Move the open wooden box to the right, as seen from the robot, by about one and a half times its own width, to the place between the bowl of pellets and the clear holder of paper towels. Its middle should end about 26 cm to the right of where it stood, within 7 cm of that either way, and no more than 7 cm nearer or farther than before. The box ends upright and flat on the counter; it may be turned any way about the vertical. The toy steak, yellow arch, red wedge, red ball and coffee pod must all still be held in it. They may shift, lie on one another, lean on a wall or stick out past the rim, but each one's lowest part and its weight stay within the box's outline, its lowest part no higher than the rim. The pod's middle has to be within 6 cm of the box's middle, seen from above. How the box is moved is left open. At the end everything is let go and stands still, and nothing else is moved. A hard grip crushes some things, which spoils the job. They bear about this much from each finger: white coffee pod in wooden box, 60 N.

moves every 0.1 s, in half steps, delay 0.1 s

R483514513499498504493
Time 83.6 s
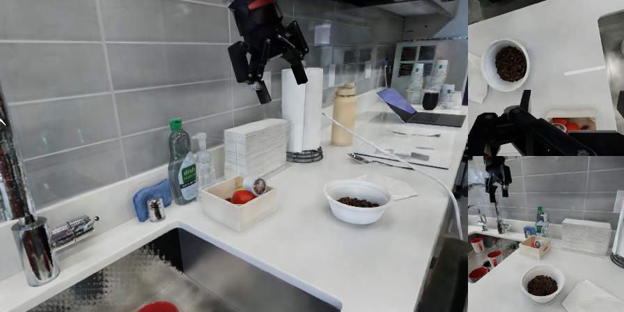C519 R523516375537593495424527440087e592422310

R464530525501496510493
R445546539500496515483
R437556548501494516489
R434558551498494515491
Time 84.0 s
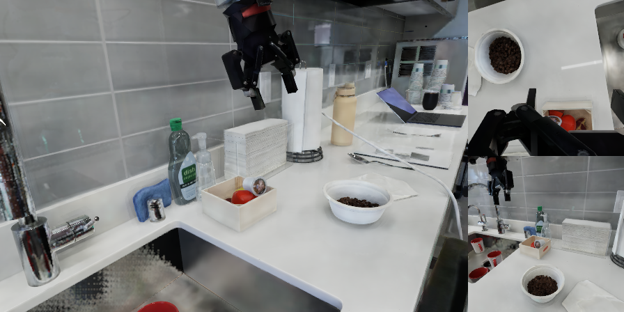C519 R518520378533594497424524440073e590422313

R434560553499494517489
R431560556499494517489
R432558553499494517492
R434560553497494518488
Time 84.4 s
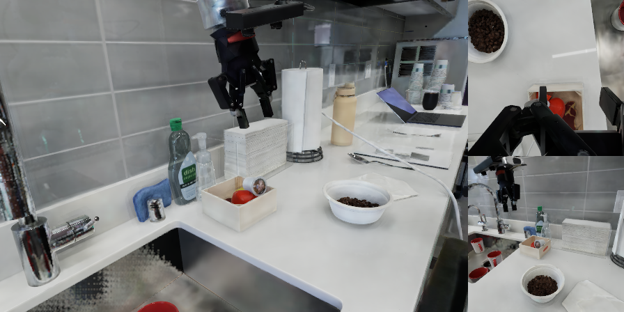C519 R509529385526597499424519438057e584423319

R436564552497494518488
R438564550497494518491
R439570547497494518492
R440574545497494520492
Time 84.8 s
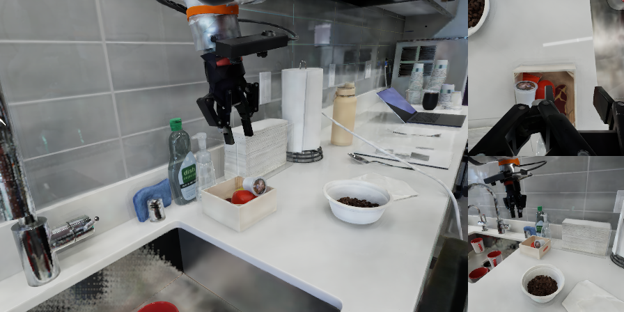C519 R501539391518598500425514435044e578425326

R444574542499494519495
R453572537499496519500
R461566530499496517500
R470556526498496515500
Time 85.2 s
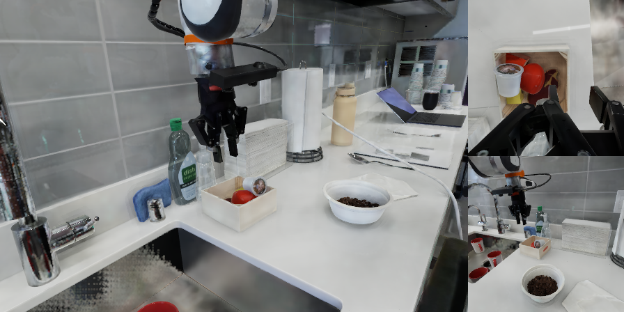C519 R493552396509600500426507433037e571428333

R477546521498496513500
R484532515499496511500
R487526512499498511500
R490522509500498508500
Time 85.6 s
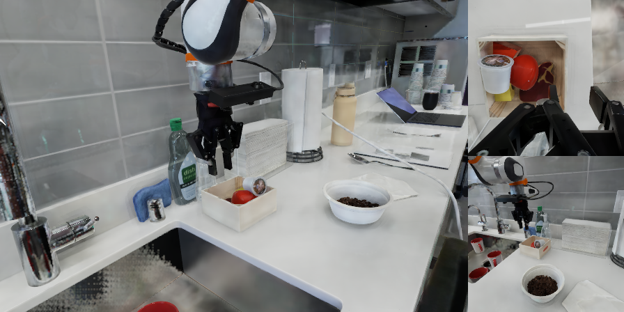C519 R490558398506600500427504432037e568430337

R494520508500498508500
R498520507500498508500
R500520506500498508500
R502520506498498509500
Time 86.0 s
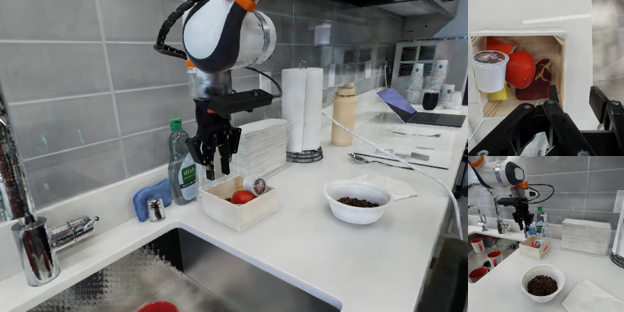C519 R489562399503600500427503431037e567431339

R501518504498498507500
R501512504
R499506504
R499502504
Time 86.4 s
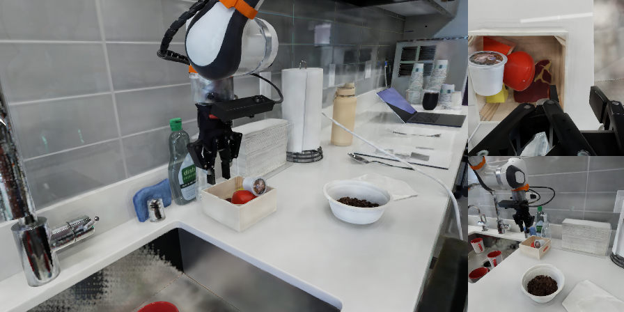C519 R489564399502600500428502431037e566432340

hold
hold
hold
hold
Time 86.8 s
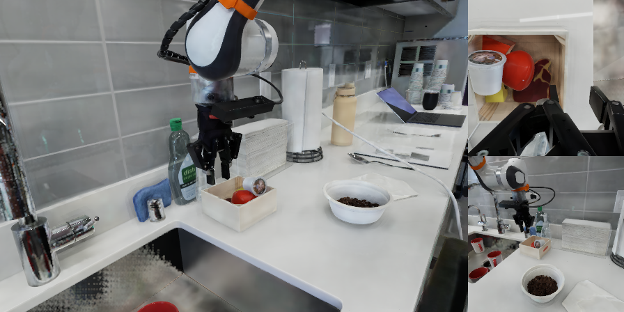C519 R489564399502600500428501431037e566432340

hold
hold
hold
hold
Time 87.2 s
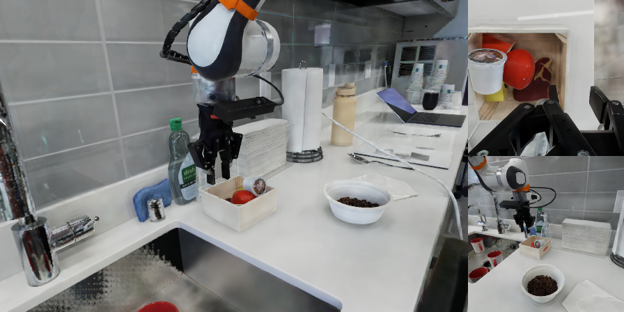C519 R489564400500600499428500431037e567432340

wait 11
R498528501
R497556503
R495586506
R492606509
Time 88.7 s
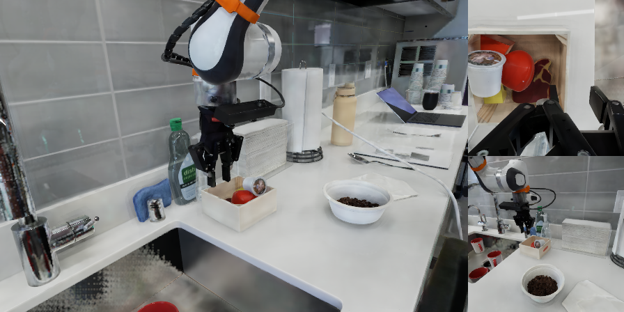C519 R489566399500600500428499431037e566432341

R491596511
R493586512
R493574512
R493554512
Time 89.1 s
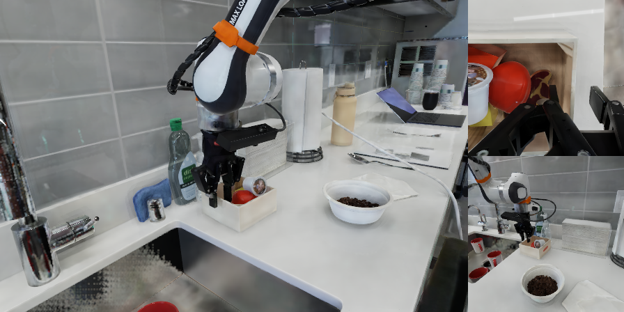C519 R489579399499600498427498431037e561436346

R495540510
R495528510505498496463
R493518511505500496463
R495516510505500496466
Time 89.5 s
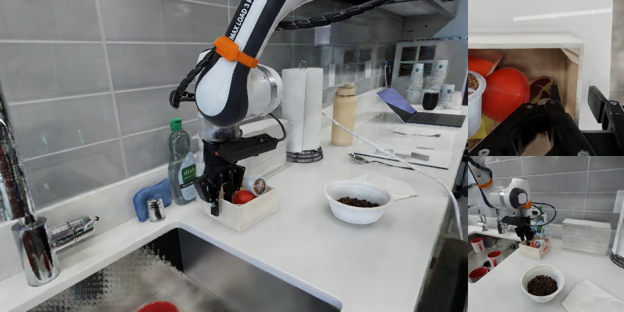C519 R490583399499600498428498431029e559438348

R495514510503500497475
R495514512503500497485
R497514511503502497494
R495514510503502497494
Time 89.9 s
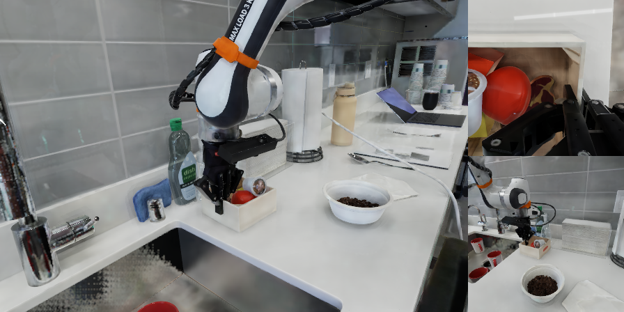C519 R489583399499600499428499431005e559439348

R497514509501502498494
R496514507
R496514507
R497514505
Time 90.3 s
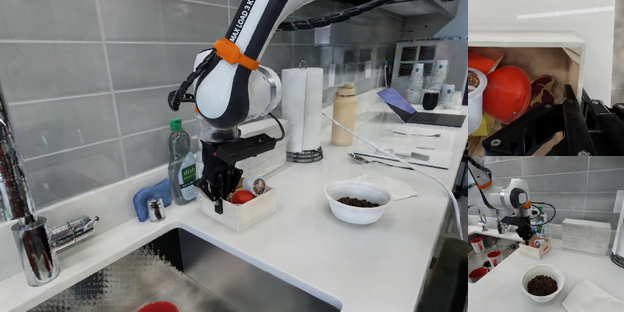C519 R489583399500600500427500431005e559439348

R499514502
R504496499
R507478494
R510446491
R513414488
R514392485
R516378483
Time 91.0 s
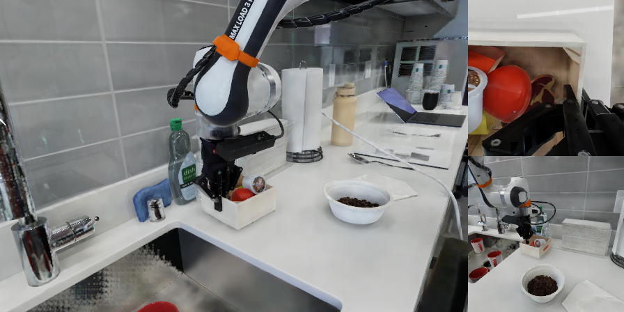C519 R489580400500600501427501431005e560438347

R515400479
R515428475
R515456473
R515472473494498500494
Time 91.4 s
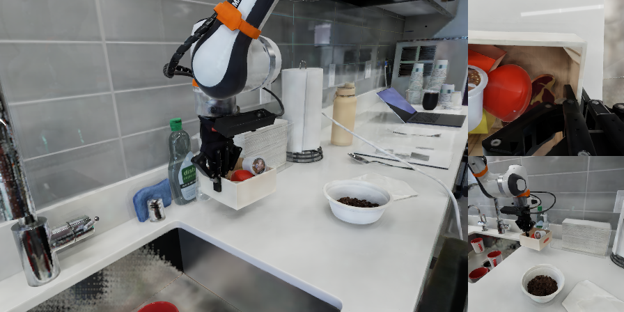C519 R489569401500600503427502431005e564433342

R513476473494498500494
R512474476494498500494
R511474480
R509478489
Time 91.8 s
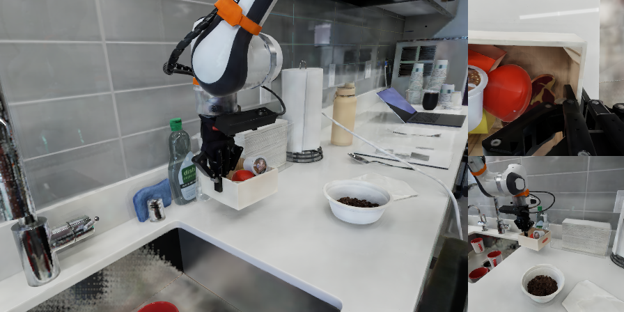C519 R490568398501600501427501431005e565432341

R507486496
R504496499
hold
R498506501
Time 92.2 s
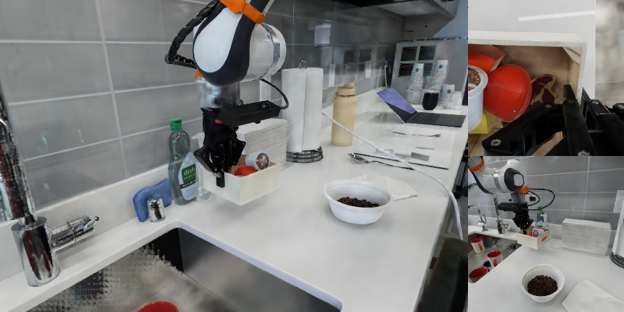C519 R491566398500600500428500431005e567431339

R496504501
R494504502
R495504504
R495504504
R495504504
R495504504
R495504504
R495504504
R495502504
R495502504
R495500504
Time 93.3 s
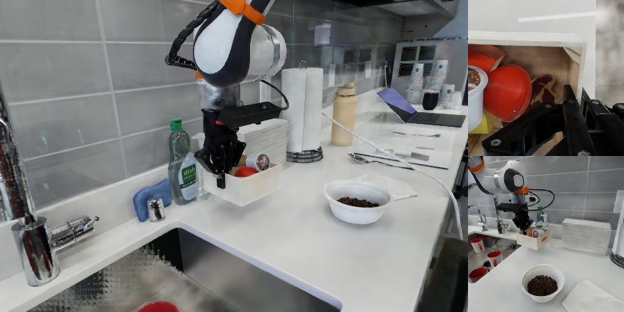C519 R491566397501600500428500431005e567431339

R497500503
hold
hold
hold
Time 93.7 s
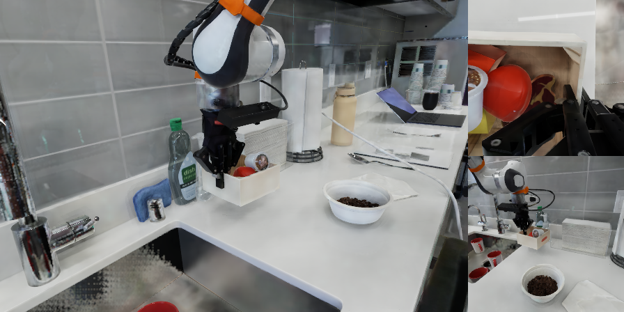C519 R491566398501600500428500431005e567431340

hold
R521500494
R540498486500498500494
R567498495500496500494
R591494504501492502494
R591488511503492503494
R592484527505492503494
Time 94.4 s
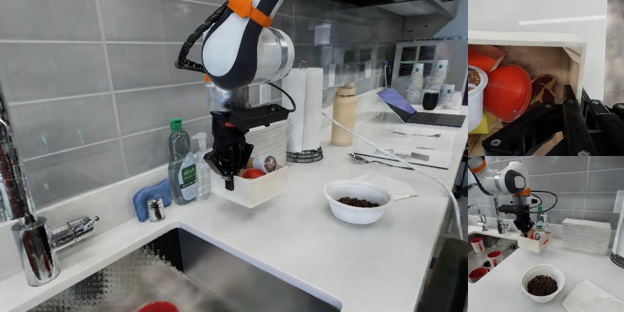C519 R499568399501600498430499429005e570430339

R589482538505494503494
R585484546503492503494
R581486555502492501494
R578488560502492501494
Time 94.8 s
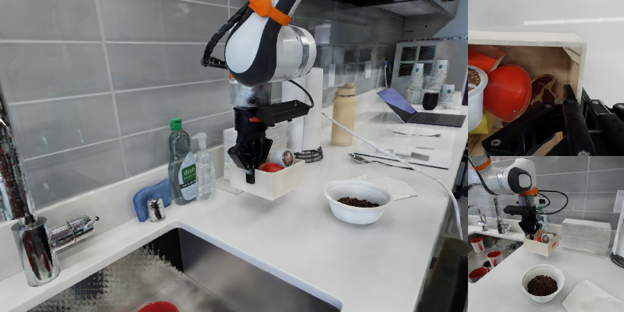C519 R510567406501600499431500427006e573429339

R573490562502492501494
R566490566502494501494
R559490572
R556494575
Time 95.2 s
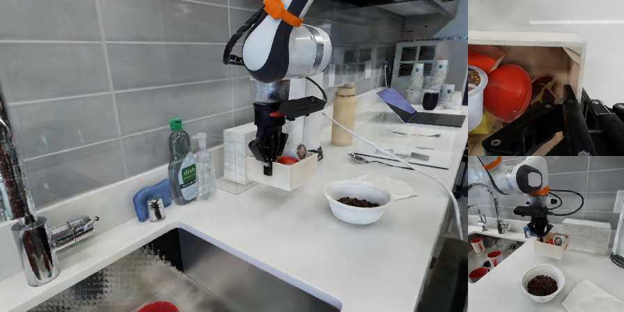C519 R521567416501600500433500425006e576429341

R554500578
R553508580
R553512580
R550524577
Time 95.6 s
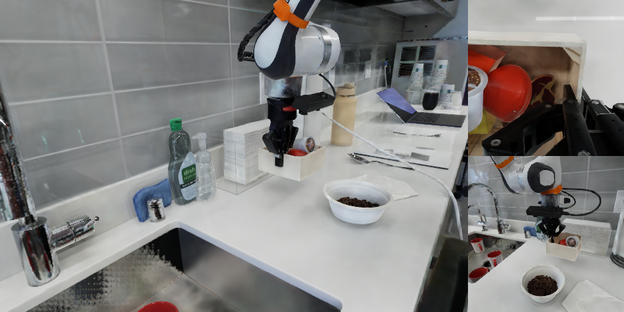C519 R529566427500600501434501425006e577430345

R548536571
R544544564
R530534545
R517540530
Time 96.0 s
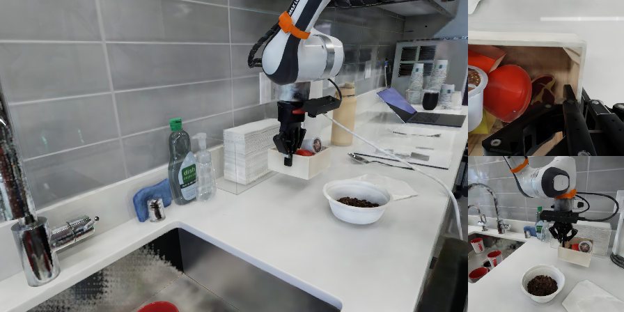C519 R537571437500600500434500425006e577434352

R506542519
R502542514
R502540512
R503534512
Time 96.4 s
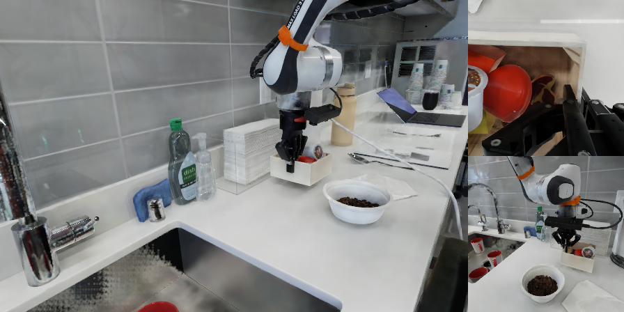C519 R538577440501600499434500425006e575437357

R503528512
R503522512
R503520510
R503518510
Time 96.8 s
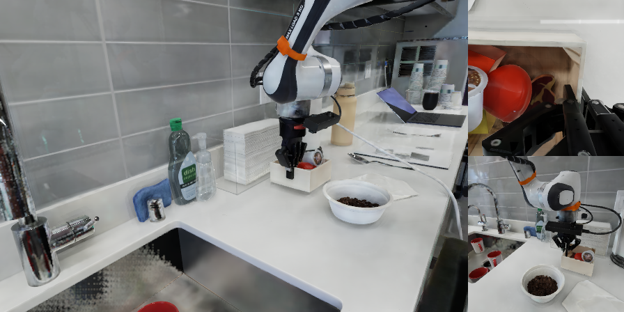C519 R538581440501600499434499425006e574439359

R505520509
R504516507
R506514505
R506512505
